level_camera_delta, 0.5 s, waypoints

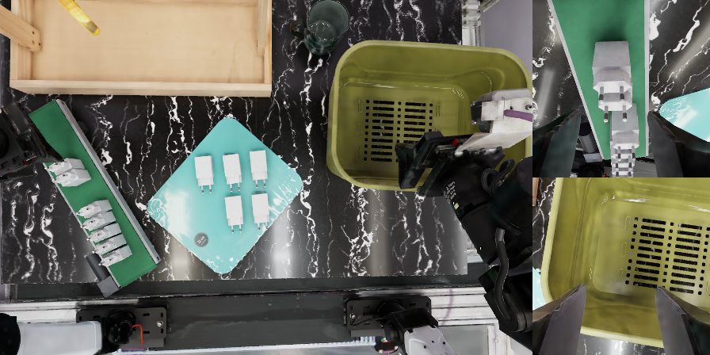R 253 459 55, -8 62 78, 99 0 10, 57. L -396 586 37, -2 100 9, 90 -2 44, 56. Camera 741, 4 100 1, 100 -4 0

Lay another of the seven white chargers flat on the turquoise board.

R500500500500500500499 L500549499486500496501
